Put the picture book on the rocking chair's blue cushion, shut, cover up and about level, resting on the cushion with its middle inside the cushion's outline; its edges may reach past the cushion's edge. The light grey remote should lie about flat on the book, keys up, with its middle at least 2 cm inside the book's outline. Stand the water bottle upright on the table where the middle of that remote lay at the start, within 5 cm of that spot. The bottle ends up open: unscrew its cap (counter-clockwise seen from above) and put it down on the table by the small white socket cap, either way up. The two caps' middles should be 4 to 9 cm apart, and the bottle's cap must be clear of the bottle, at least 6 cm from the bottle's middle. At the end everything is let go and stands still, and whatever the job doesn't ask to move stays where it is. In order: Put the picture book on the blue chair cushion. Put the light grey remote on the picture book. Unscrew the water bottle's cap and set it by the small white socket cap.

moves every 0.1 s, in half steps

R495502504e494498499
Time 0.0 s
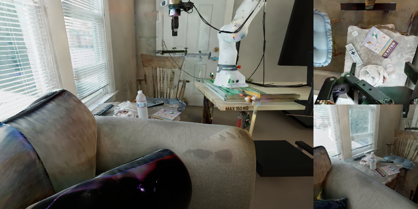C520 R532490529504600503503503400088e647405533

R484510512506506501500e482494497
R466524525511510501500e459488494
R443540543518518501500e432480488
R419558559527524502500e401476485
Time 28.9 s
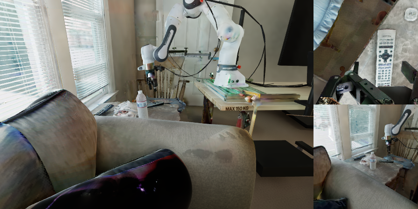C520 R496589566515599499547492412080e565438571

R495552417489500486500
R505538445493502488500
R508524463496502488500
R514514473498504488500
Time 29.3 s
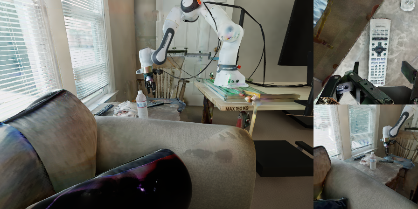C520 R493594561515599496548489413080e562443571

R515508478498504488500
R520508477498504488500
R520508477498504488500
R515508478500502490500
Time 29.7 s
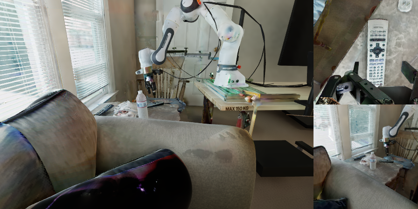C520 R495595559518598496547487413080e561443571

R510506484499502493500
R505504493
hold
R501500507
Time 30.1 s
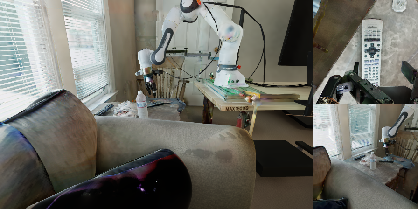C520 R495595557521598495546486412080e560443570

R501500507
R501500504
hold
hold
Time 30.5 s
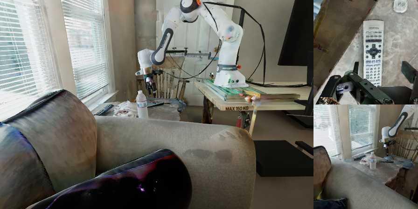C520 R496595558521598495546486412080e560444570

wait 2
R502504499499500506500
R502508499500500510500
R504520499500500523500
R510532500501498533500
R516544500501498540500
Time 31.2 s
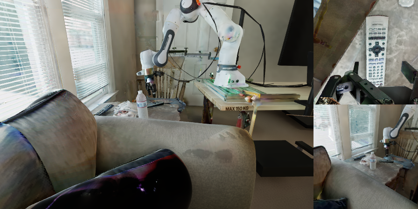C520 R495598559511599495546490412080e560444570

R522548498501498543500
R518554491499498534500
R513560484500496526500
R505554481500496516500
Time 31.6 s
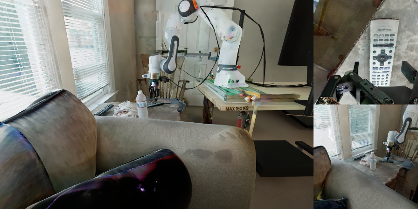C520 R497607560496600496546498411080e558447569

R498548481499496511500
R492538483498496507500
R487532490498496507500
R488522494499496506500
